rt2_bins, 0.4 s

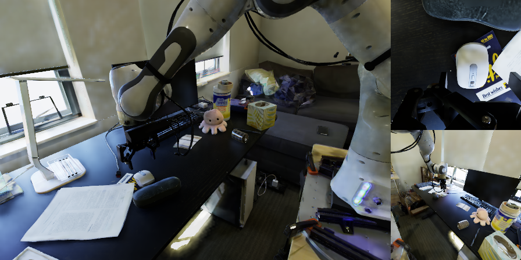R 649 214 89, -2 0 -100, 28 96 -1, 85. Camera 144 607 510, 50 -75 -44, -84 -54 -5

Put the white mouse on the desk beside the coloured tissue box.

0 128 128 97 127 127 128 9
